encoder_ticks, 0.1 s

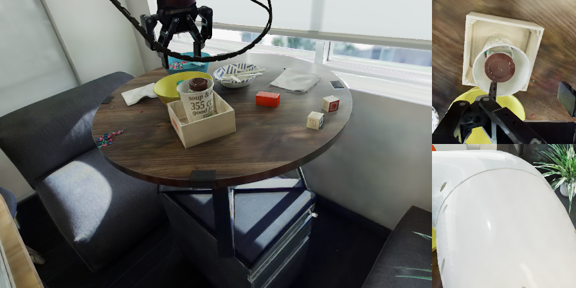R joints 7 6 -22 -108 9 110 -98, 556 -123 182, -4 12 -99, -98 21 6, 72. Camera 234 -586 366, 51 62 -59, 71 -70 -11
2122,2111,1792,818,2156,3304,938,72

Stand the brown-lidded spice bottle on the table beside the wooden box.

2107,2155,1791,867,2185,3302,877,72
